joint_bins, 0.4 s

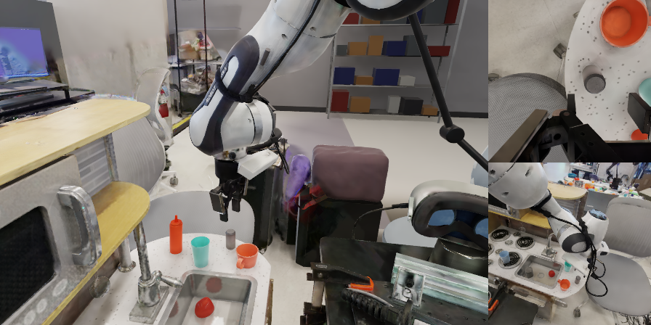R joints -16 60 -20 -86 26 142 -27, 579 -383 109, -1 -1 -100, 34 94 -2, 56. Camera 397 326 531, 19 -92 -35, -98 -20 0

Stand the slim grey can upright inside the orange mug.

128 128 128 128 128 128 128 162
